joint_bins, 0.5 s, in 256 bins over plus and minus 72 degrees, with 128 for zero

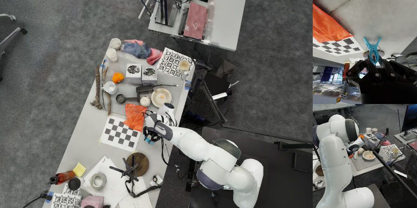R joints -8 34 -18 -114 68 119 -140, 583 -103 96, 27 65 -71, -92 38 0, 33. Camera 503 -60 1437, 6 -23 -97, -97 -23 0

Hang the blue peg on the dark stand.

139 90 126 96 144 156 157 0
